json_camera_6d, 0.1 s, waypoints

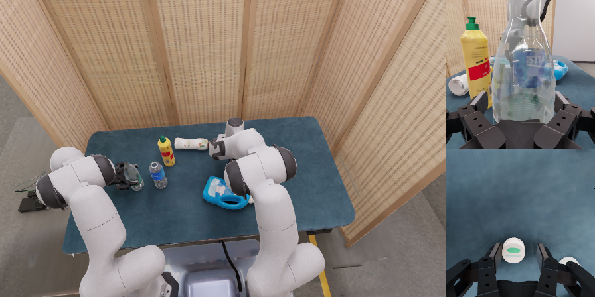R 53 69 1445, -1 57 82, 23 -80 56, 46. L -423 125 1297, 97 -12 22, 22 79 -57, 85. Camera 1252, 1 -57 -82
{"right": {"position": [0.053, 0.069, 1.445], "rotation": [-0.973, -0.192, 0.128, 0.230, -0.797, 0.558], "gripper": 0.046}, "left": {"position": [-0.423, 0.125, 1.297], "rotation": [0.105, -0.599, -0.794, 0.224, 0.792, -0.568], "gripper": 0.085}}

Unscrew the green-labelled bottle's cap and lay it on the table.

{"right": {"position": [0.054, 0.036, 1.392], "rotation": [-0.972, -0.194, 0.133, 0.235, -0.795, 0.559], "gripper": 0.047}, "left": {"position": [-0.464, 0.119, 1.268], "rotation": [0.104, -0.599, -0.794, 0.222, 0.792, -0.569], "gripper": 0.085}}
